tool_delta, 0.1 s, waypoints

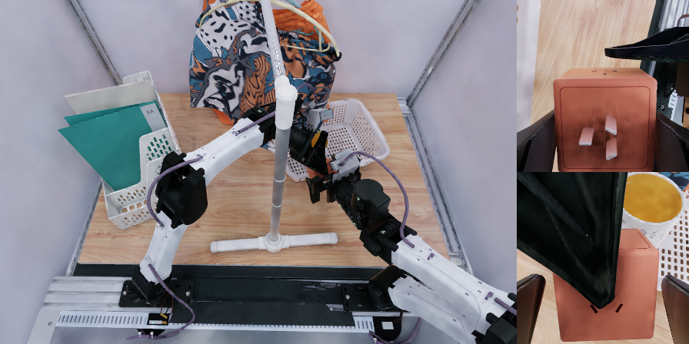R 169 679 399, -38 20 90, 91 -11 41, 83. L 163 678 421, 84 51 -17, 26 -67 -70, 60. Camera 858, -1 86 51, 100 1 0

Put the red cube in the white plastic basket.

R496502504501499499501 L501501499500500501459
